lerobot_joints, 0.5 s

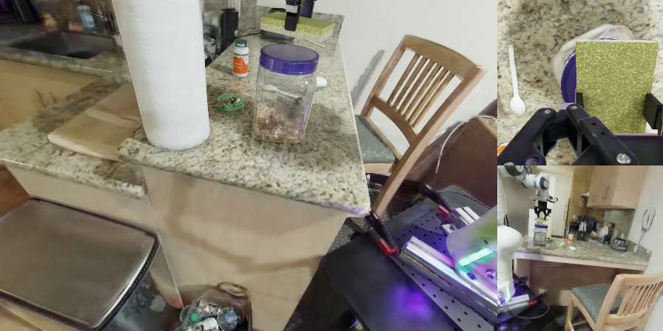R joints 15 -10 19 -111 4 102 1, 416 298 224, 0 0 -100, -50 86 0, 58. Camera 28 613 311, 64 -39 -66, -47 -88 6
{"j1.pos": 14.6, "j2.pos": -10.1, "j3.pos": 19.1, "j4.pos": -111.0, "j5.pos": 3.9, "j6.pos": 101.9, "j7.pos": 1.2, "grip.pos": 67}

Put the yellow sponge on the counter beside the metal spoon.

{"j1.pos": 11.8, "j2.pos": -5.2, "j3.pos": 16.6, "j4.pos": -105.5, "j5.pos": 2.0, "j6.pos": 101.2, "j7.pos": -3.5, "grip.pos": 20}
